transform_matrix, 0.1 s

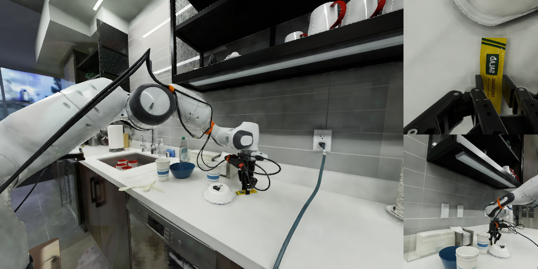R 736 -176 13, -2 1 -100, 55 84 0, 27. Camera 111 -438 359, 74 67 -9, 67 -74 0
matrix: -0.835 0.549 -0.016 0.736 0.549 0.836 0.014 -0.176 0.021 0.003 -1.000 0.013; gripper: 0.027

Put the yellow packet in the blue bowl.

matrix: -0.848 0.530 -0.016 0.735 0.530 0.848 0.014 -0.173 0.021 0.003 -1.000 0.050; gripper: 0.000
